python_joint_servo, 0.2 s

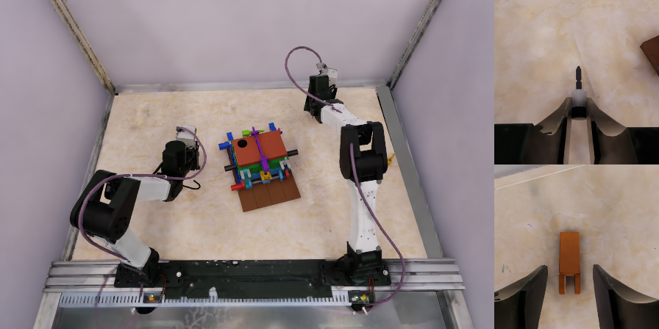R joints 9 132 100 -7 21 14, 601 -264 56, 77 -24 -59, -28 -96 1, 45. L joints -18 95 32 38 -8 -3, 402 192 54, 90 -16 -42, -17 -99 0, 15. Camera -159 -17 945, 49 3 -87, 0 -100 -3
right.servo_j([0.160, 2.299, 1.752, -0.129, 0.359, 0.252])
right.gripper.move(0.045)
left.servo_j([-0.322, 1.656, 0.565, 0.662, -0.134, -0.057])
left.gripper.move(0.015)

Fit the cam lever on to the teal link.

right.servo_j([0.156, 2.303, 1.751, -0.128, 0.350, 0.253])
right.gripper.move(0.046)
left.gripper.move(0.000)
